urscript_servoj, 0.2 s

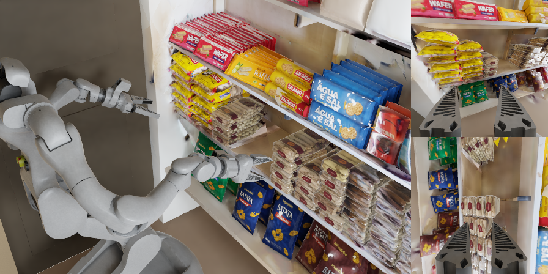R joints -76 -64 -24 -113 -28 -29 22, 447 -348 203, 90 3 -44, 44 1 90, 66. L joints 98 17 -17 -134 -10 58 -25, 329 276 189, 86 -23 -45, -26 -96 0, 119. Base. Camera -535 -1386 1308, 47 68 -56, 82 -57 0
servoj([-1.3276, -1.1195, -0.4233, -1.9686, -0.4802, -0.5121, 0.3918]) # right
rq_move(115) # right
servoj([1.7155, 0.2895, -0.2942, -2.3373, -0.1807, 1.0068, -0.4330]) # left
rq_move(2) # left
set_base([0.000, 0.000, 0.0000])

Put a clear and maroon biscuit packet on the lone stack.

rq_move(116) # right
set_base([0.009, 0.005, 0.0000])
